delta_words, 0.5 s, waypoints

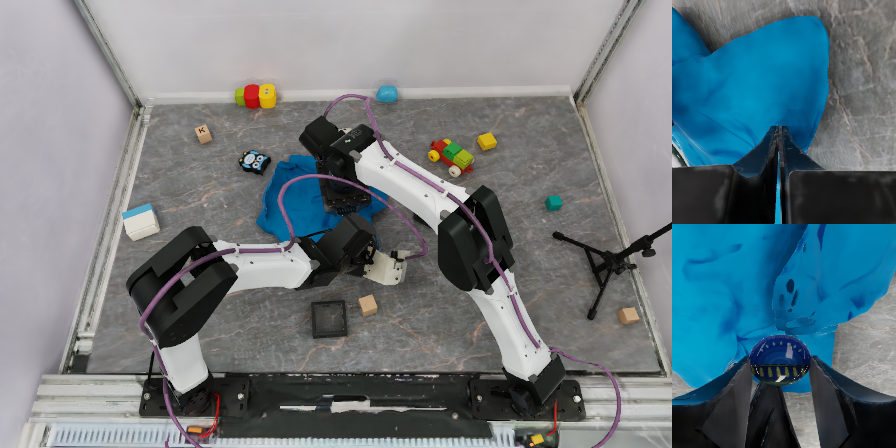R -9 869 537, -4 94 35, 98 -2 18, 42. L -3 918 469, 37 77 52, -17 60 -78, 0. Camera 953, -3 87 49, 100 3 0

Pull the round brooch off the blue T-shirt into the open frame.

R right 1 up 25 away 2 tipaway 0 close 17 L right 2 down 15 tipaway 0
